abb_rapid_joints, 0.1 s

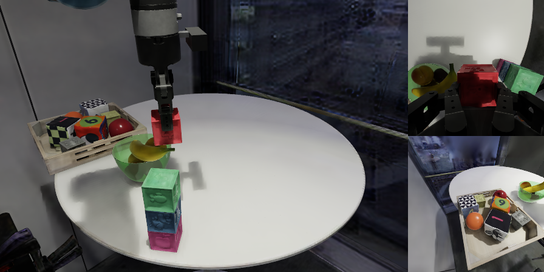R joints -204 -93 106 -104 -90 10, 478 -70 231, 1 -1 -100, -57 -82 0, 42. Camera 184 -479 461, 61 63 -48, 71 -70 -1
MoveAbsJ [-204.5,-93.0,105.9,-104.0,-90.1,10.1], vmax, fine, tool0;
g_MoveTo 42.4;

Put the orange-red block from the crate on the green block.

MoveAbsJ [-215.0,-98.9,110.3,-101.6,-90.1,14.0], vmax, fine, tool0;
g_MoveTo 2.7;
